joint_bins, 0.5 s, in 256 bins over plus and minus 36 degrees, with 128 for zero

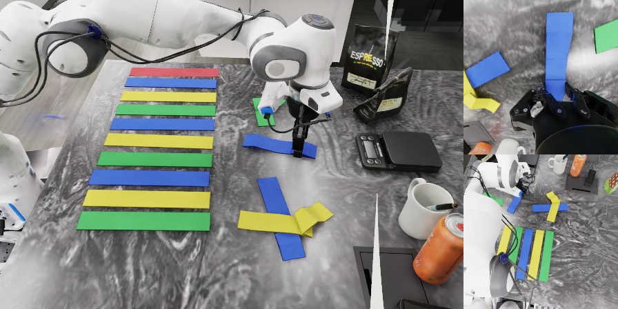R joints -2 44 -2 -66 1 111 18, 758 -52 14, 2 -1 -100, 40 92 0, 50. Camera 472 -766 711, 11 71 -70, 99 -14 1

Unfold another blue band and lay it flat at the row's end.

129 118 127 137 128 109 128 28
